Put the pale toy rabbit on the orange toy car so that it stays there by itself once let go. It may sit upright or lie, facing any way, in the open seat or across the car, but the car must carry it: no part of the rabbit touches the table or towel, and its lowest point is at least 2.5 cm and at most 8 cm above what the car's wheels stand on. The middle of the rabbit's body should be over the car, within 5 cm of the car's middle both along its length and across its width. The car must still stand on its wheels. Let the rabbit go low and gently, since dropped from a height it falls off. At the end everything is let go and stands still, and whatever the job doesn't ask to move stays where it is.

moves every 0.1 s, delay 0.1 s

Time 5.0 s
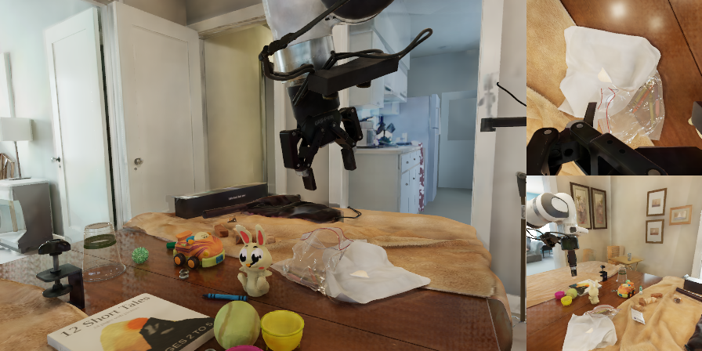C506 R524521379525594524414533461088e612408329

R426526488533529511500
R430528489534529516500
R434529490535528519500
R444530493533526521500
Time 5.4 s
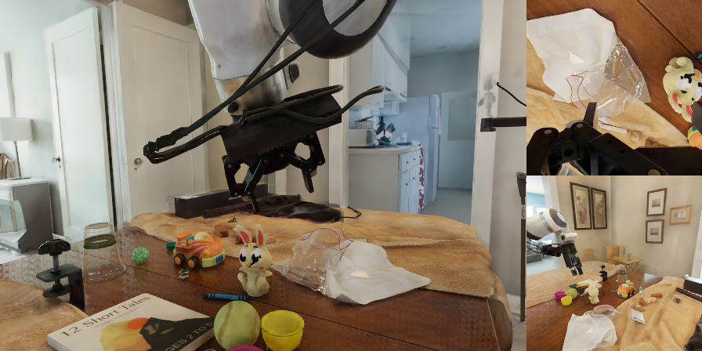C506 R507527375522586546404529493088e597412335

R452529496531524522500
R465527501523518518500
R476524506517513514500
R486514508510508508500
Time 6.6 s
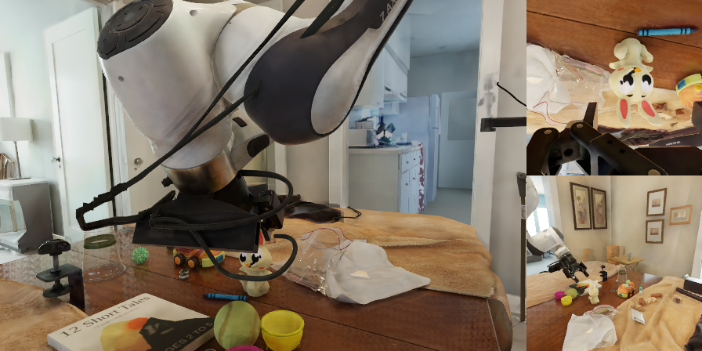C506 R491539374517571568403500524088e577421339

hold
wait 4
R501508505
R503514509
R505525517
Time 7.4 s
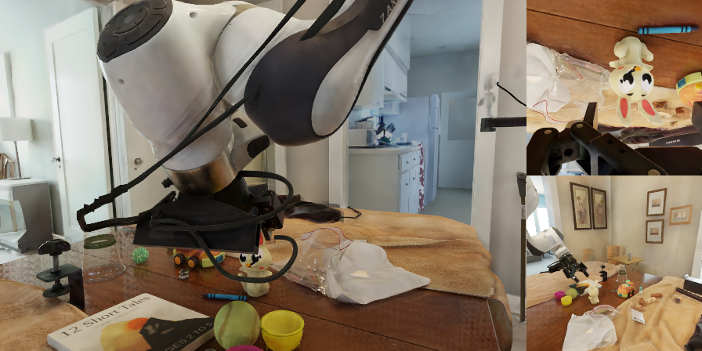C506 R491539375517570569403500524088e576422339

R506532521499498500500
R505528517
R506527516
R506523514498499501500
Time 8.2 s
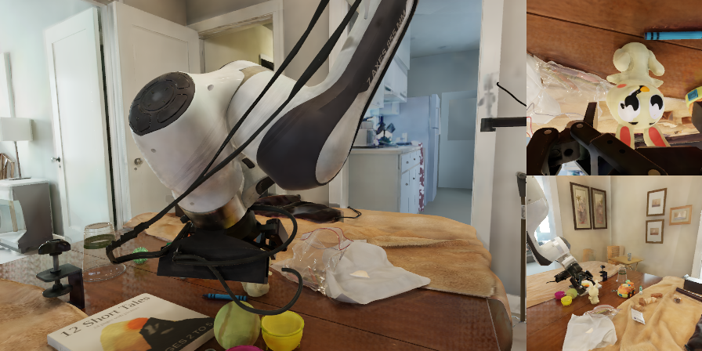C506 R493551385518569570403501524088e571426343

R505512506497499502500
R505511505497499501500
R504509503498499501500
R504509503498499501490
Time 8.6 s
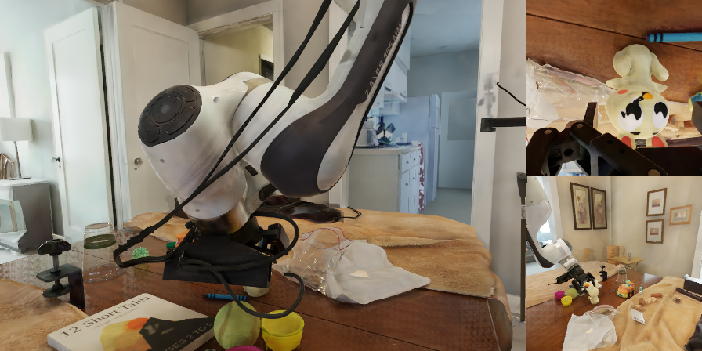C506 R494554388518569570403501524088e571427344

R503509503497499502490
R503507502497499502476
R503506501497499502484
R503505500497499502486
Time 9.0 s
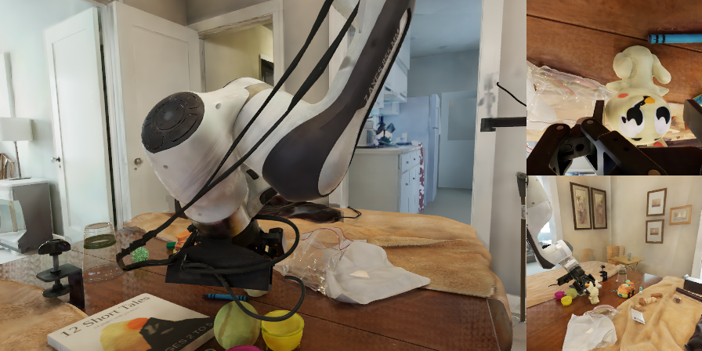C506 R494555388518569570403501523071e570427345

R503504499497499502500
R503504499
R503504499
R504503499
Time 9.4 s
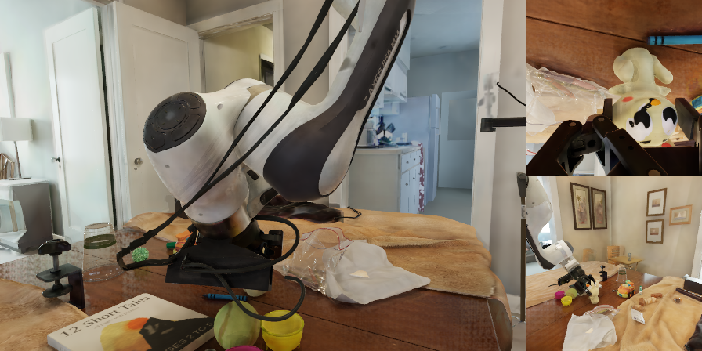C506 R494555388517570570403500523062e570427345

R504501499
R503498498
R502496498
R500495498
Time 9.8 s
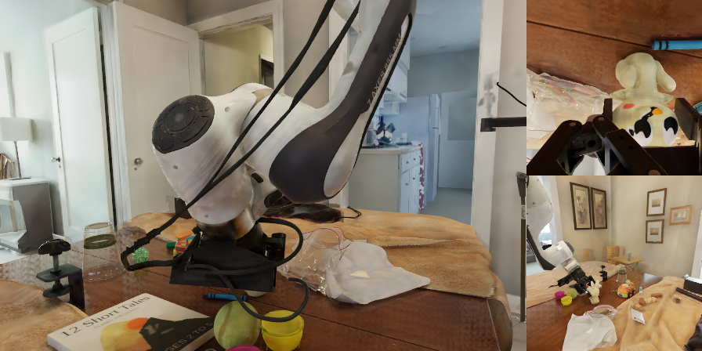C506 R495557389516571568403500523062e571427346

R500495498501500500460
R500496498501500500460
R500498499501500499460
R500499500501500499460
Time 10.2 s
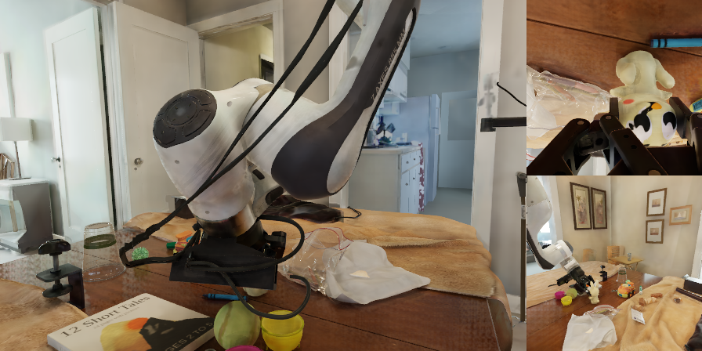C506 R495556388515571569402499522052e572426345

R500500501501501499460
R500500501501501499460
hold
R500489503
R499478505
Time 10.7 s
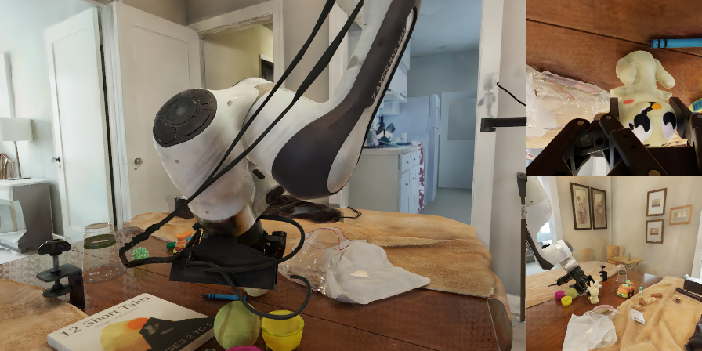C506 R495556388515571569402500522052e572426345

R497461512491501501490
R495447518481501503490
R493442529466504508490
R490441538457507513490
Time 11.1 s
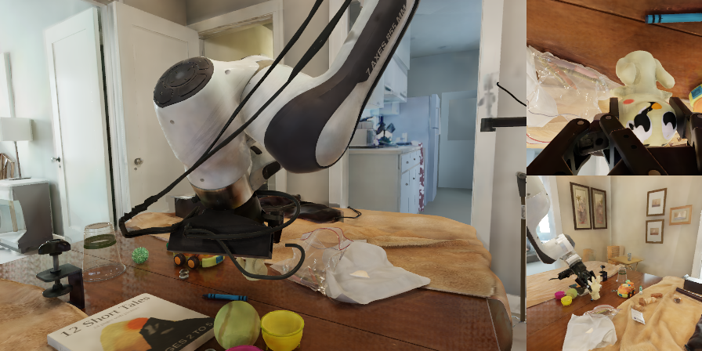C506 R494547391516577562403500525052e578422346

R487451544452511518490
R484463546451513522490
R479479544451515526490
R474490543452516529490
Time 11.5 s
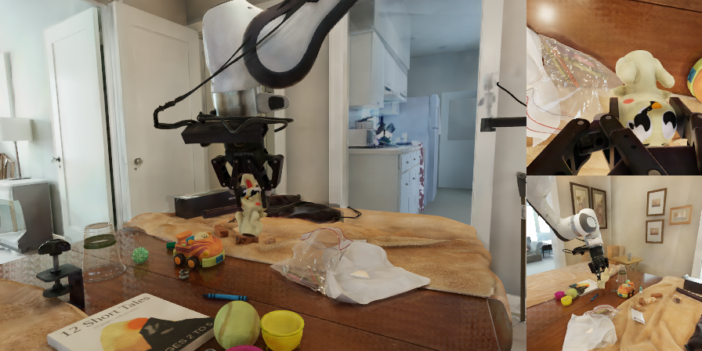C506 R495531404507598517408499539052e591417351

R470500544454516533490
R467506546455515535490
R468513545459511535490
R468516544462508535490
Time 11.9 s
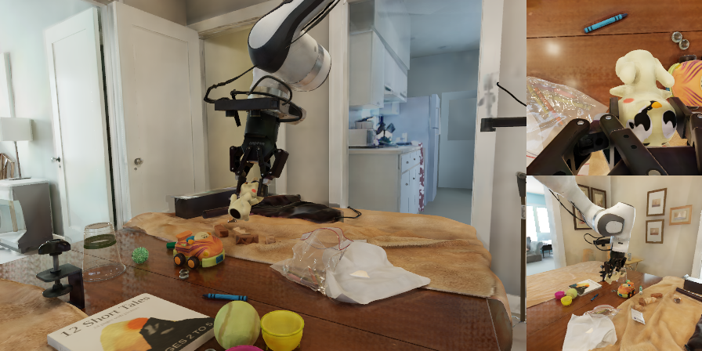C506 R492529417475593474418494557052e594421364

R470517536472504529490
R471516530479502523490
R474509519487500515490
R476502509492500510490
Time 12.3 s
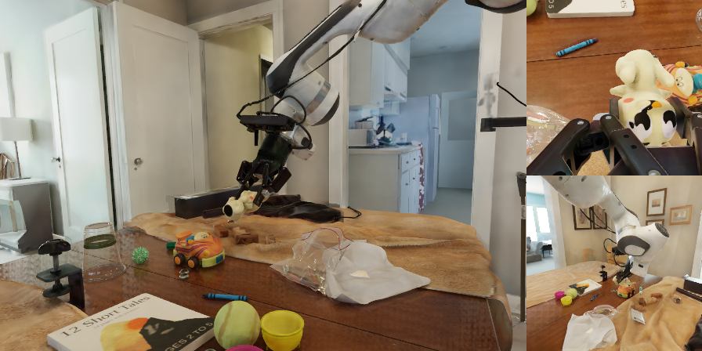C506 R489536427452574454424490564052e596431380

R480496504496500507490
R485493502497500505490
R489494503498500504490
R491496503498500504490
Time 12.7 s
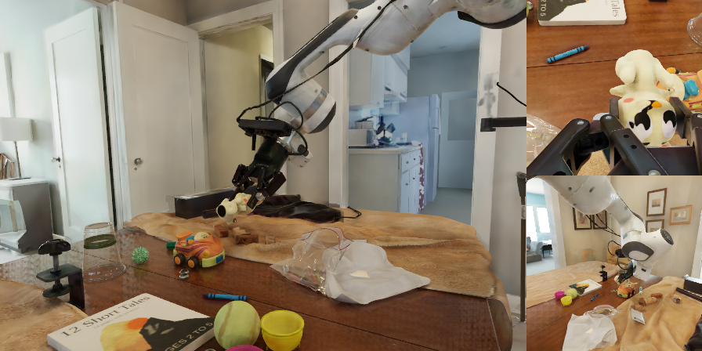C506 R486536428449570451424489564052e595435384

R493499503498500503490
R495502502
R498503502
R499503501
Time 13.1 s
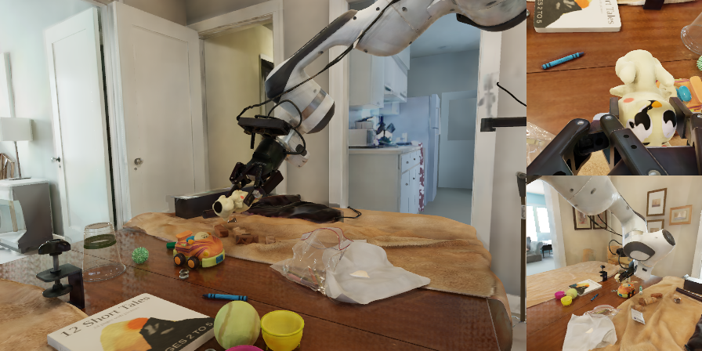C506 R484535429446568450424488564052e595437385

hold
hold
hold
hold
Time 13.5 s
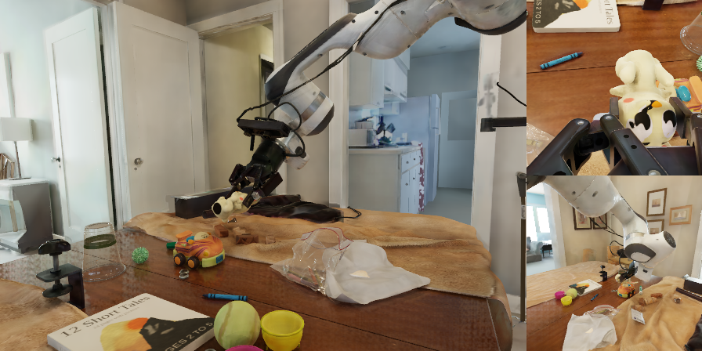C506 R484536429446567450424488564052e595437386

hold
hold
R502499500
R502498500
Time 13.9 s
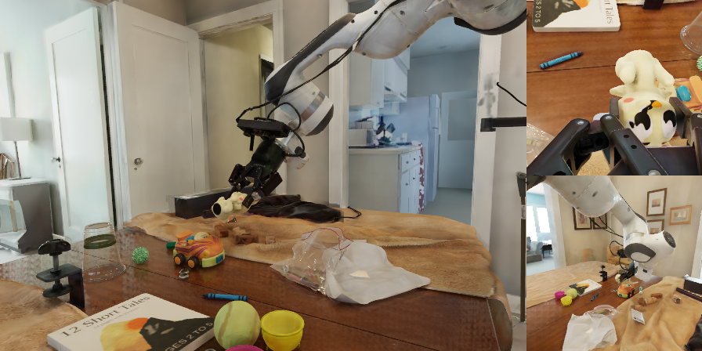C506 R483536429446568450424488564052e595437386

R502498500
R501498499
R501498499
hold
hold
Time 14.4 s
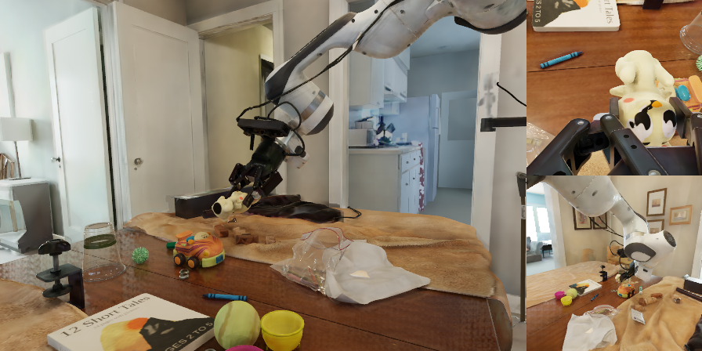C506 R484535429446568450424488564052e594437386

hold
R501501499
R501501499
R489502501
R477502503
R463502506
R451504510
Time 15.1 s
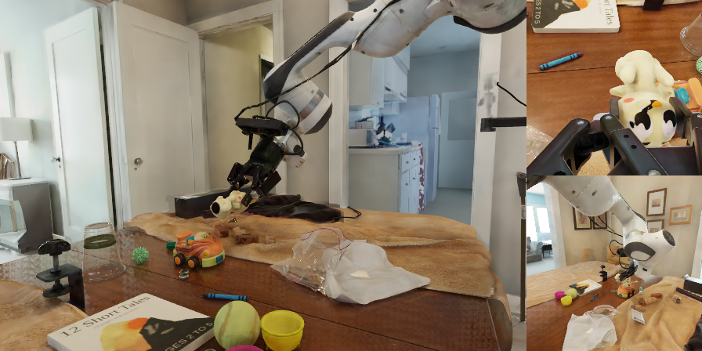C506 R482535429447568450424488564052e593438385

R453507513
R452514516
R454519518
R458520519
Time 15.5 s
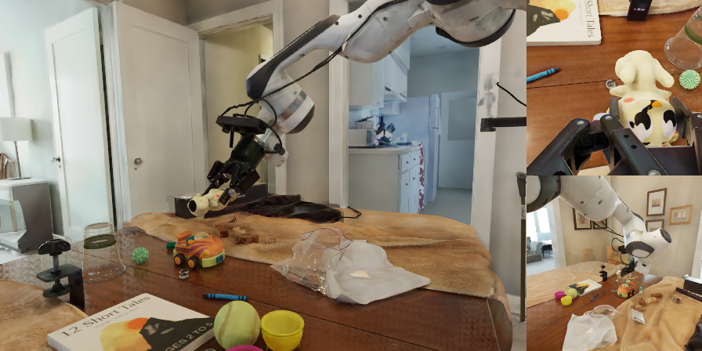C506 R469534429446568450424487564052e586443386

R465526518
R473529517
R480530516
R488524514
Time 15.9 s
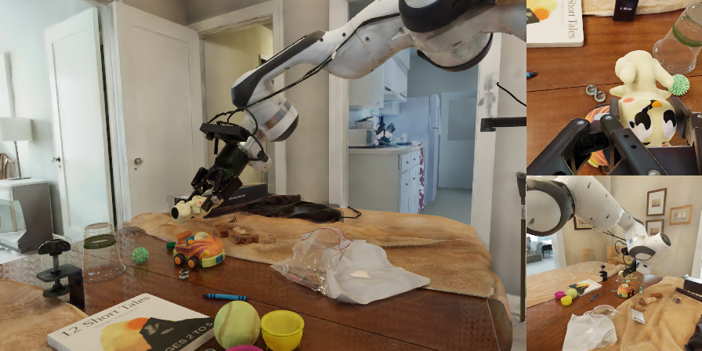C506 R459538431446567450424487564052e580453389

R493522513
R496520512
R498520511
R498518509
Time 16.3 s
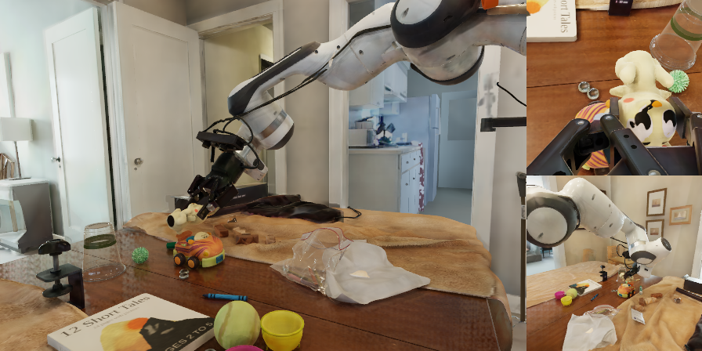C506 R457543432446567449424487564052e578458390

R499518509
R499518508
R499518509
R500517509
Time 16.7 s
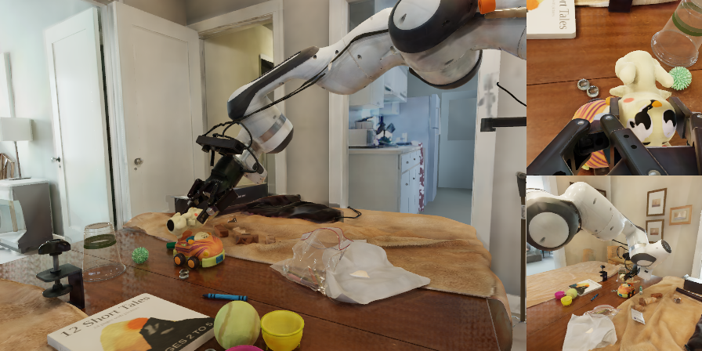C506 R457545432446567449424488564052e577460390

R500517509
R500515509
R499513509
R499512509
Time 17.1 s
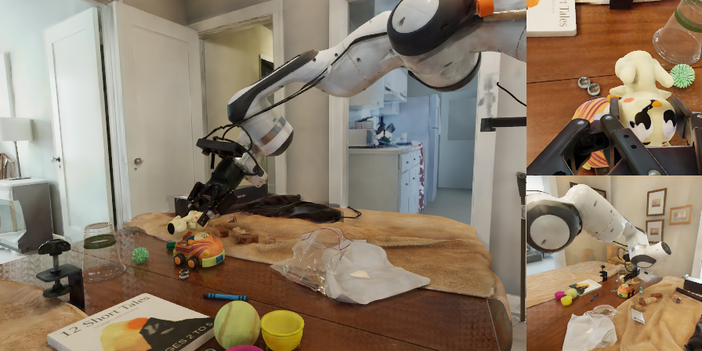C506 R457547432446567449424488564052e577461390

R499511509
R499511509
R500511509
R499510508
R498507506
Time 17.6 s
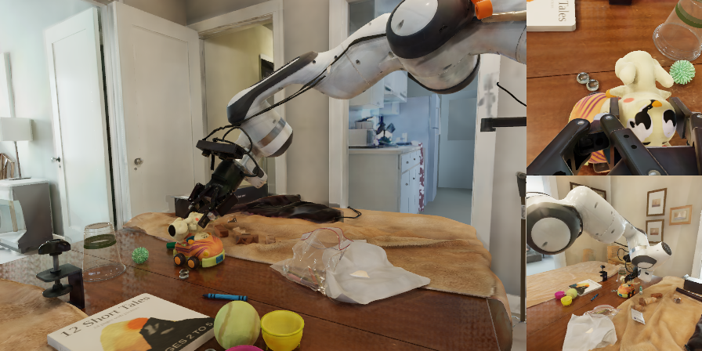C506 R457548433447568449424488564051e576462391

R498504503
R498501501
hold
R500498499
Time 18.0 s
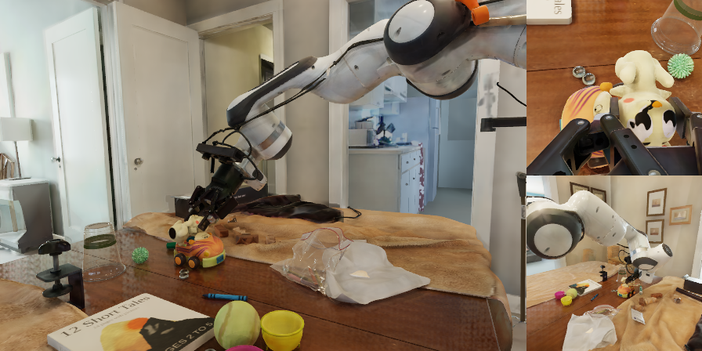C506 R456550434447568450424488564051e576464391

R500498499
R500498498
R501498499
R501498499
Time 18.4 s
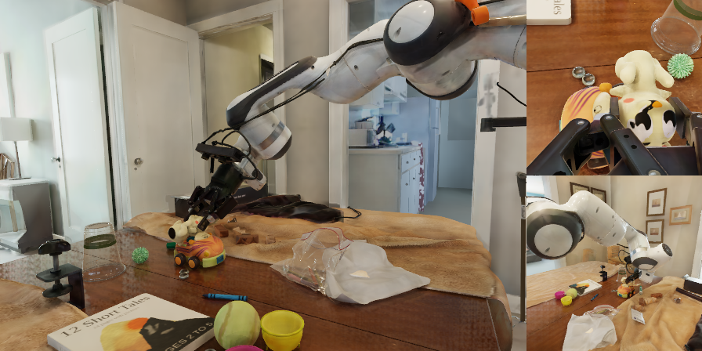C506 R456550434447568450424488564051e576464391

hold
hold
R501499500500500500514
R502499500500500500514
R502499500500500500514
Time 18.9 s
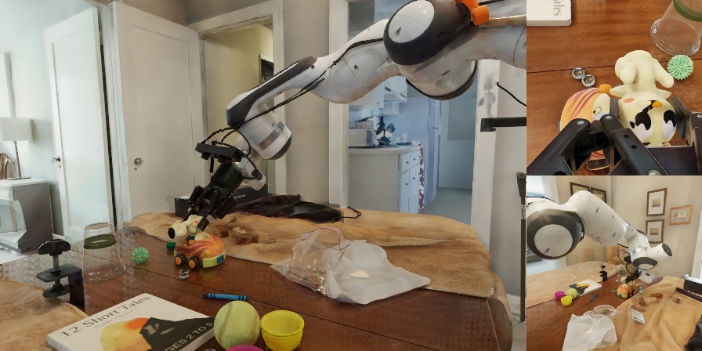C506 R456550434447568450424488564054e576464391

R502500500500500500509
R502500499
hold
R501500498
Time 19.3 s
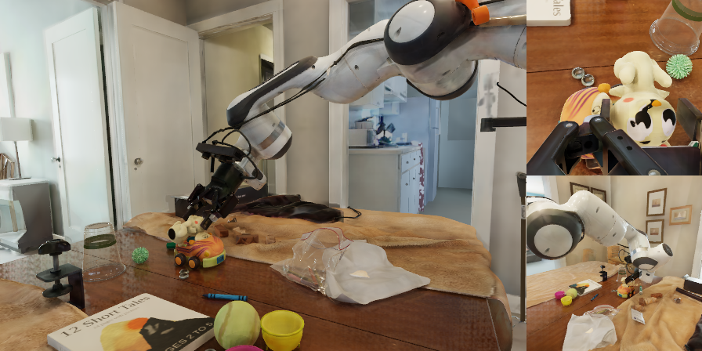C506 R456549434446568450424488564066e576464391

R501500498
R501500498
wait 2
R502496500500500500511
R502492501500500500511
R505482504500500500519
R508473506500500500511
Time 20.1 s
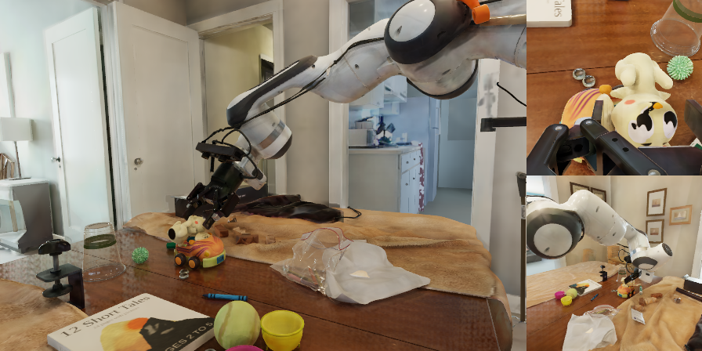C506 R456549434446568450424488564078e576463391

R513460510500500500510
R518450512
R520450512
R521453512
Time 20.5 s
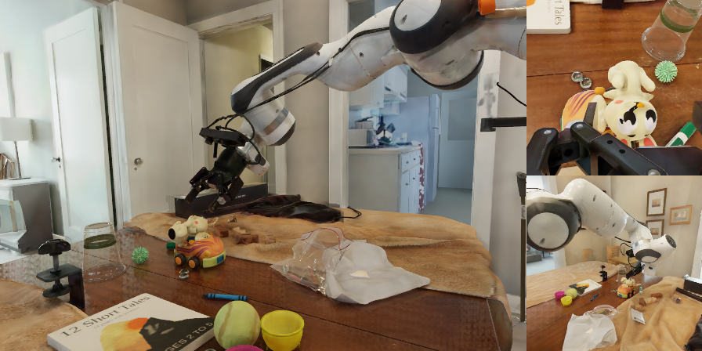C506 R459536439445568451425486564088e579458391

R515470506
R509485501
R504497498
R502502496
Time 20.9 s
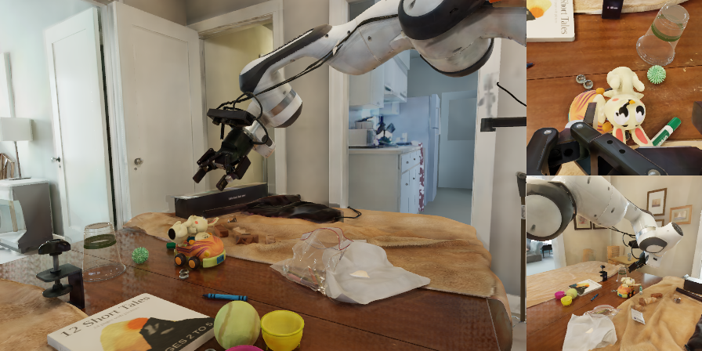C506 R463528441446568451425486564088e582454390

R501502497
hold
hold
hold
